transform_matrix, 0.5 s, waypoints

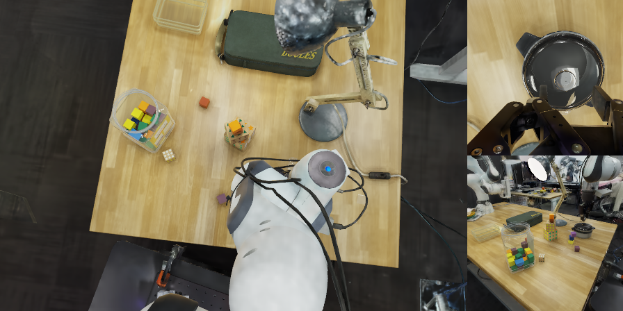R 465 -119 130, 0 0 -100, -2 100 0, 53. Camera 311 3 1109, 19 6 -98, 31 -95 0
matrix: -1.000 -0.017 0.002 0.465 -0.017 1.000 0.000 -0.119 -0.002 0.000 -1.000 0.130; gripper: 0.053

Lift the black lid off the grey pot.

matrix: -1.000 -0.008 -0.005 0.464 -0.008 1.000 0.002 -0.119 0.005 0.002 -1.000 0.089; gripper: 0.054
